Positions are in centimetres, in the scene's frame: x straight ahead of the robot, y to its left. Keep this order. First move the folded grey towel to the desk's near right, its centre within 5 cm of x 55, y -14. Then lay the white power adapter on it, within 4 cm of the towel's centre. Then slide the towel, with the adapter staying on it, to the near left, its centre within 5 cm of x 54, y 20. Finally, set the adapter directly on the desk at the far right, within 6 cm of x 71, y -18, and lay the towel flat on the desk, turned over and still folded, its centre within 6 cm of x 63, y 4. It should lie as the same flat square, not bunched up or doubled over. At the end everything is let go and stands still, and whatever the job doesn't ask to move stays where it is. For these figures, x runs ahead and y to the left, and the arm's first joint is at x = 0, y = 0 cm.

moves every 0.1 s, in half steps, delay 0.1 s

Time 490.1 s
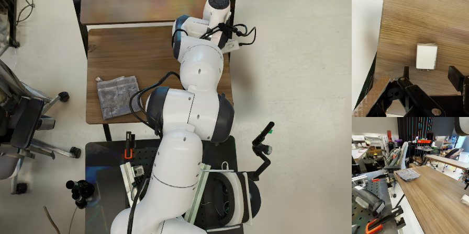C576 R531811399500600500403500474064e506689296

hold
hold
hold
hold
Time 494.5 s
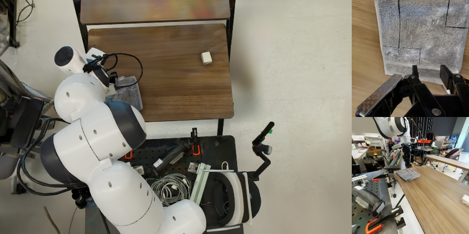C576 R429807357521598507406522475040e456663275

R459494456499502494500
R462494461499502494500
R467494466
R484494477
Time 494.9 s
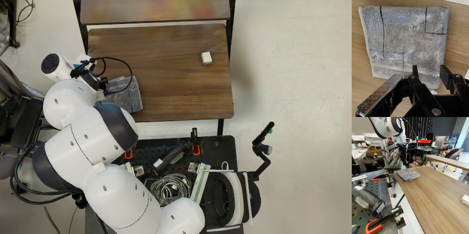C576 R422807352522597507406523475040e452663273

R489496482
R493498485
R493498485
R491500482
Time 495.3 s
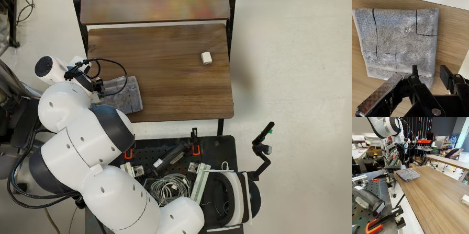C576 R418807350523597508406524475040e450663272

R489500482497500495500
R487502482
R487502482
R493502485
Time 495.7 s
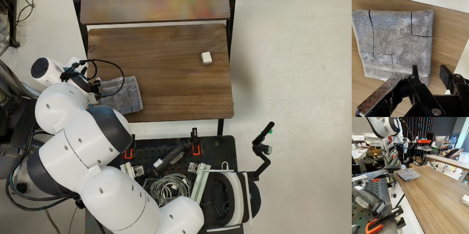C576 R415806349524597508406525475040e449664271

R498502487
R504502490
R506500491
R506500489
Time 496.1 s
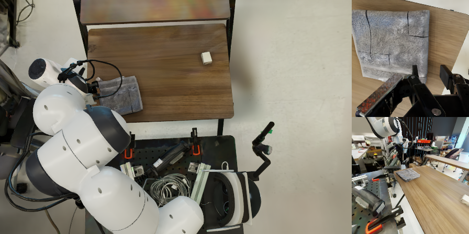C576 R414807349524597508407525475040e448664271

R506500489
R504500490
R501500492
R501498494
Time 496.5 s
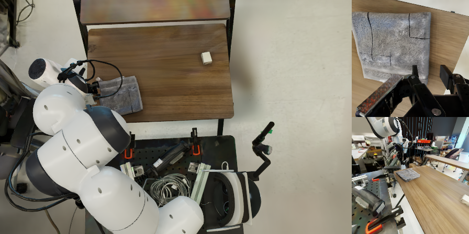C576 R415807348525597507407526475040e448664271

R499498496
R499498496
hold
hold
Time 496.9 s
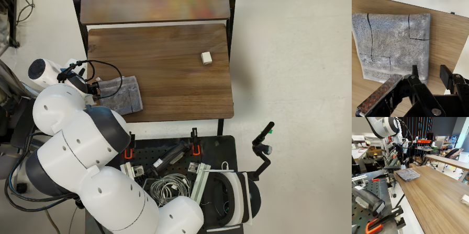C576 R415807347525597507407526475040e448664271

hold
hold
hold
hold
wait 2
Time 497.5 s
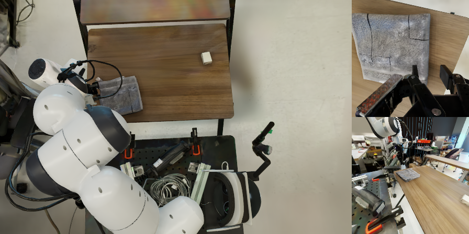C576 R415807347525597506407526475040e449664271

hold
R503512496
R503528496
R505546495
R505560497
R502566500
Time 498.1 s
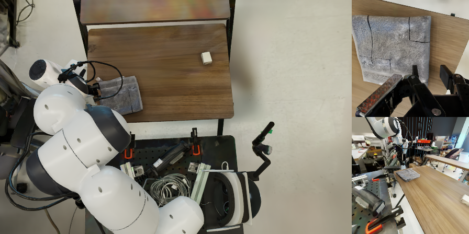C576 R416809346526596506407526475040e448665271

R499554504
R499548508
R498540512
R498538514
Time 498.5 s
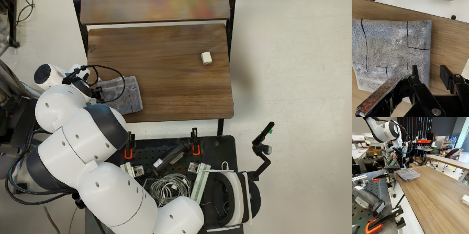C576 R417815345526596505407526475040e447668273

R499536516
R497534516
R497534516
R497534518
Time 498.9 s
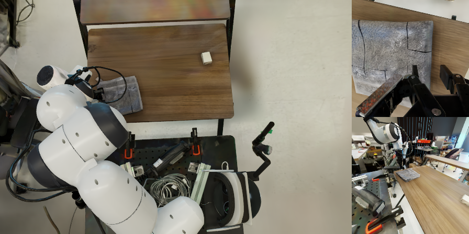C576 R418818345526597505407526475040e447669274

R497534518
R495530517504500501460
R495524519504500501460
R493520519504500501463
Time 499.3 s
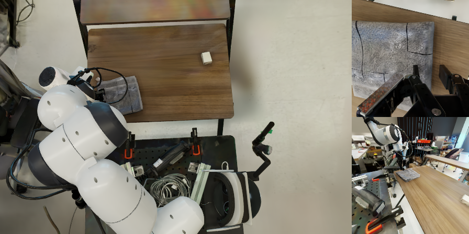C576 R418820345526596505407526475033e446670275

R493518519504500501471
R493518517504500501480
R495518517504498501490
R495516515504498501492
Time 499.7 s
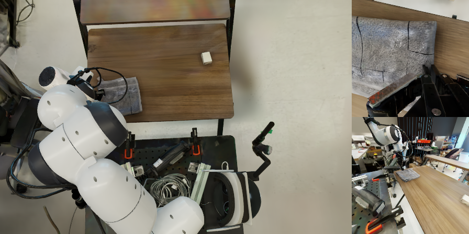C576 R418820345526597505407526475008e446671275

R498512512504498501492
R500506510502500500492
R501502506
hold
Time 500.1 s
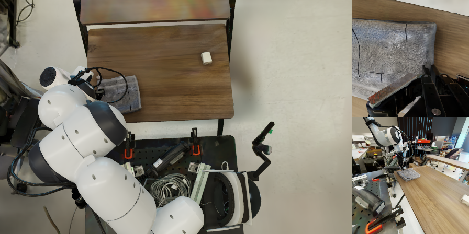C576 R417822347525597506407526475008e445672276

hold
hold
hold
hold
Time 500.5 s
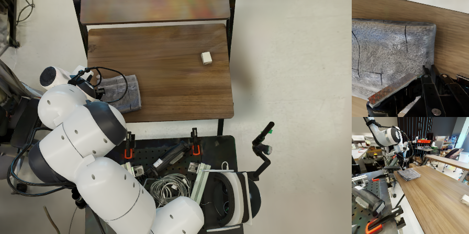C576 R417822348525597507407526475008e445673276

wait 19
R498476498499496504492
R498454498497492508492
R497406495493486515492
R495362495492482523492
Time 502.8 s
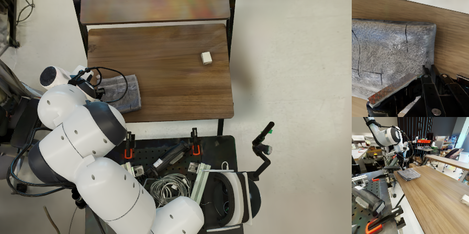C576 R417821348524597506407525474008e446671276

R497324493491478527492
R504352490493484519492
R507348481491482519492
R508352477491480519492
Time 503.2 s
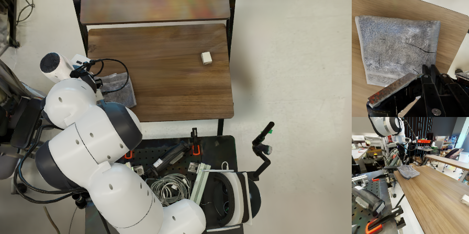C576 R415806350514599505407515467008e454662273

R510344479488478522492
R539368495488480524492
R566398507488484524492
R566434507491488517492
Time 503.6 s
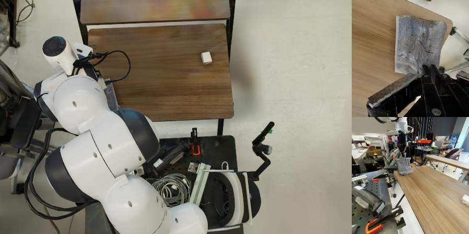C576 R415788350502600501409502459008e464653267

R573468512491492515492
R569486514491494515492
R572494520491494517492
R556492518494494513492
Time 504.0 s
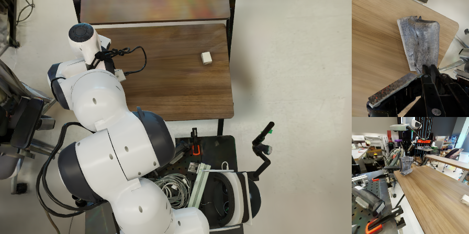C576 R428783354492600496410491457008e472650267

R559496524494494513492
R558498528491494515492
R565498535491494519492
R549494533491494515492
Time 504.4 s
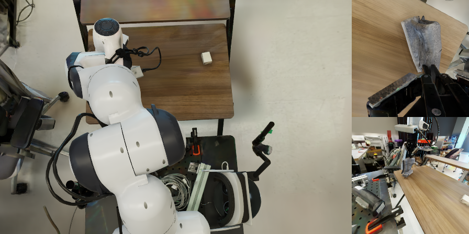C576 R439786357486599493411484458008e476651270

R552500539493494515492
R550506541493494517492
R555514546491494519492
R540508537493496515492
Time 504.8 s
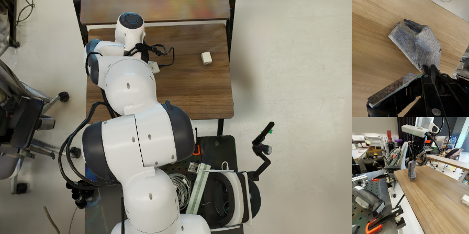C576 R448788361480598490412478458008e481654274

R542514540493496515492
R542520542493496515492
R547528545493494517492
R538520539495494515492
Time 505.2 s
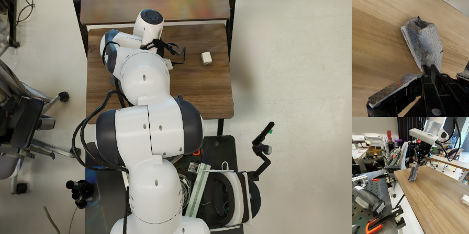C576 R458794366474596486414470459008e486659280

R544524542495494517492
R545526544493496517492
R551528547493496519492
R539518543495496515492
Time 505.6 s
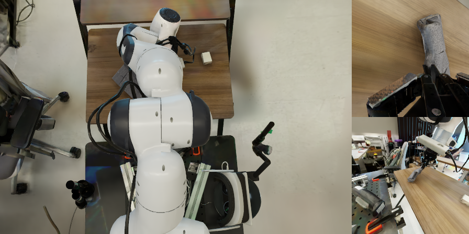C576 R467801370468593483416464460008e491666286

R543522546495496517492
R545524546495496517492
R552528552495496519492
R543520546495496517492
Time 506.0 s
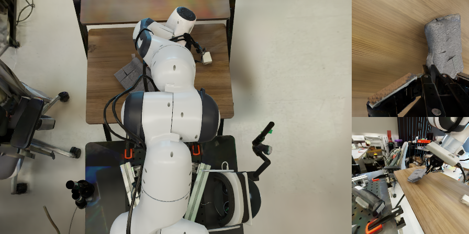C576 R475807373463591480418458461008e496675291

R546522549495496517492
R550524551497496518492
R557528556497496520492
R543516548497498516492
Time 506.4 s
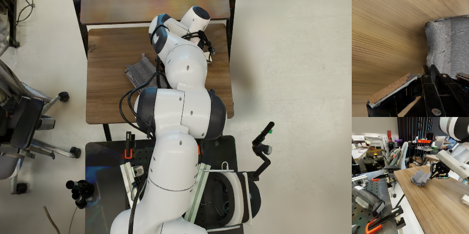C576 R483814377458588477421452462008e501685296

R548514549498498514492
R552510552498498514492
R558506554498496514492
R566504554498496512492
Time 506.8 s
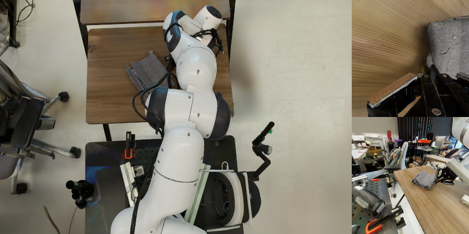C576 R490819382452584475424446464008e506697299

R555502546501496508492
R543498536501496506492
R530492527502496502520
R523484522502496500520
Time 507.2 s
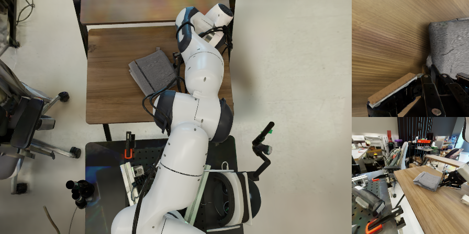C576 R496822386448582475426442465008e509710300

R521478520502496500519
R522474516500496500511
R533460518
R547450522
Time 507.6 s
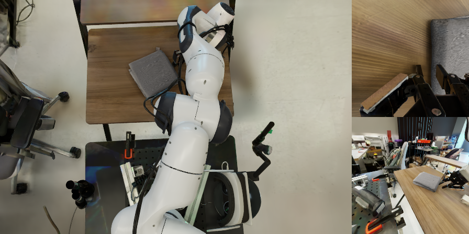C576 R497822388448581475427442464028e510713300

R551422521504496489540
R550400519508498479540e502406490
R533366508514498466540
R519336497516498454540
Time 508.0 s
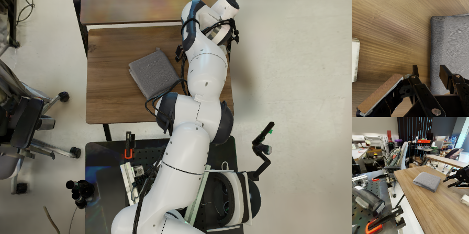C576 R502815393450584478425446462043e510711300

R510360479511498461540
R502374462506498465532
R508396455505500468523
R516432456502500476515
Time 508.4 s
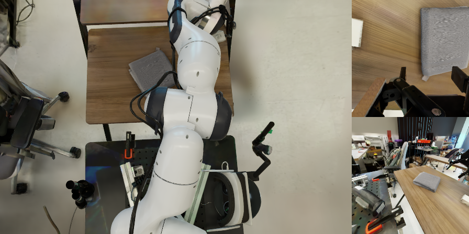C576 R501798396464592485418461457077e505691297

R519454461501500484506
R520470469500500488500
R520478477500500490500
R517478483499500492500
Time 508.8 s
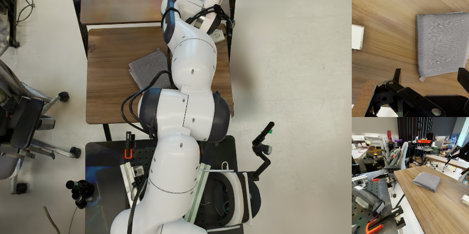C576 R501794393469594486416466457087e503682294

R516476487499500492500
R512474490499500494500
R507480493
R503488494
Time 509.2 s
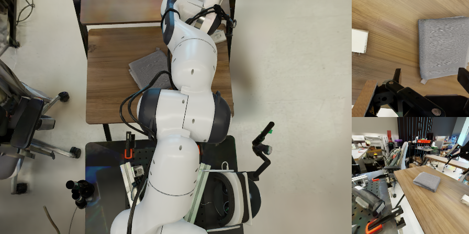C576 R503792392471595486416468457087e503680293

hold
R500504500
R500506502
R499506504
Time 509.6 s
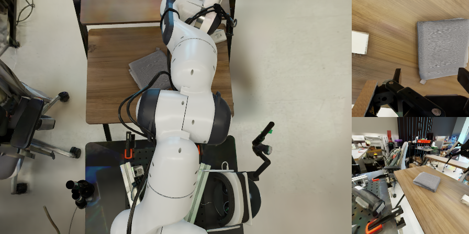C576 R503790391472595486415469457087e503678292

R501504504
R501504504
R501504504
R501504504
R501504506
R501504506
R501502506
R501500506
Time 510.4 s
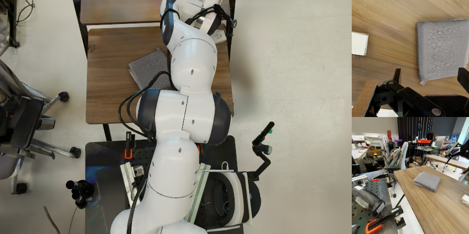C576 R503791390472595485415469457087e503678292

R501498506
R499498506
hold
hold
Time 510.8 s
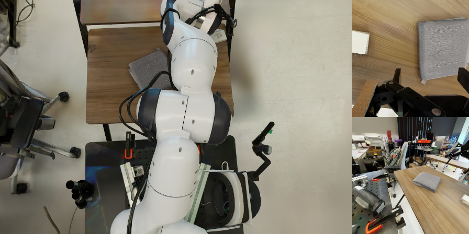C576 R504791391472595486415469457087e503678292

hold
hold
hold
hold
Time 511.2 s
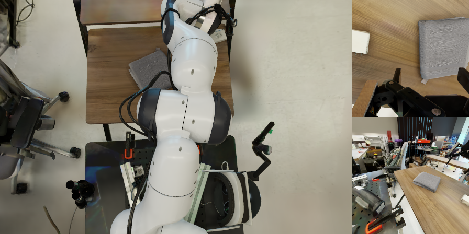C576 R504791391472595486415469457087e503679292

hold
hold
hold
hold
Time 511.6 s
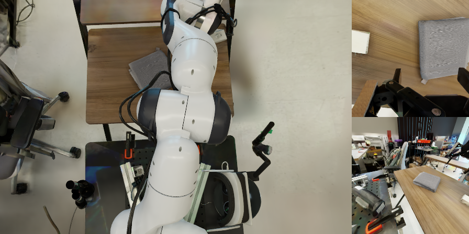C576 R504791391472595486415469457087e503679292

hold
hold
hold
hold
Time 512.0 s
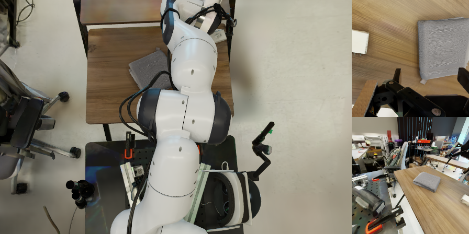C576 R503791391472595486415469457087e503679292

hold
hold
hold
hold
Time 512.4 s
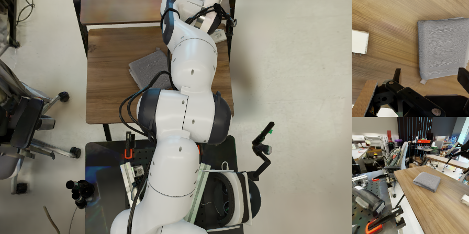C576 R503791391472595486415469457087e503679292

done
